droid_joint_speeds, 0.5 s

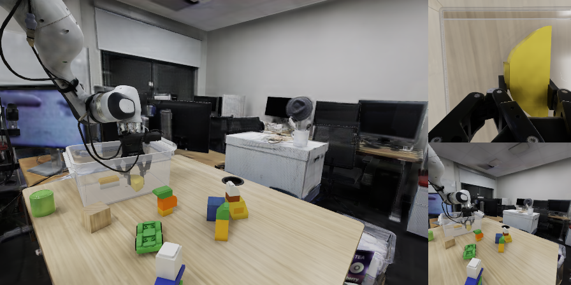R joints 11 22 0 -120 -15 137 -51, 552 72 24, -6 -20 -98, -96 27 0, 44. Camera 135 -585 356, 79 57 -23, 59 -80 5

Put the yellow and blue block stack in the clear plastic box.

[0.00, 0.00, 0.00, 0.00, 0.00, 0.01, 0.00, 0.26]
